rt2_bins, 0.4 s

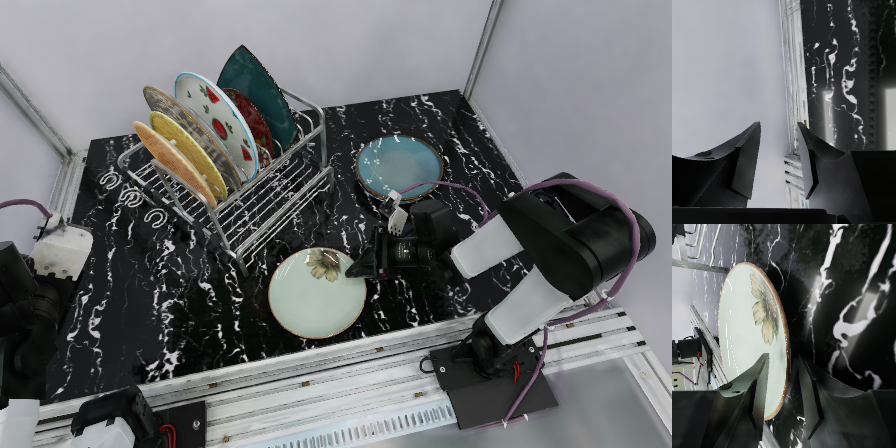R 224 -109 24, 41 78 -48, 21 -59 -78, 26. L 186 412 200, 72 43 -54, -7 -74 -67, 36. Camera -120 2 716, 56 -11 -82, -20 -98 0

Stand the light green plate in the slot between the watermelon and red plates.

0 128 128 128 128 128 128 179 128 128 128 128 128 128 151
